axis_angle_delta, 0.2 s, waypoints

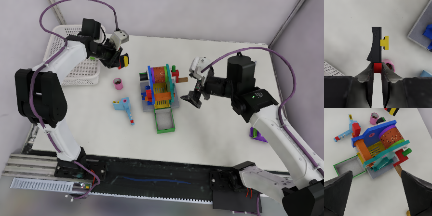R 273 -83 253, 37 85 -37, 92 -29 25, 85. L 449 218 133, 48 -47 -74, -72 -69 -4, 10. Camera -122 -14 829, 46 2 -89, 7 -100 1

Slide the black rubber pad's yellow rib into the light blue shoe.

right position: 0.0 0.0 -0.1; rotation: -0.07 -0.15 0.99 0.4; gripper: 8.5
left position: -4.4 0.7 0.5; rotation: -0.04 0.17 -0.98 11.0; gripper: 0.0
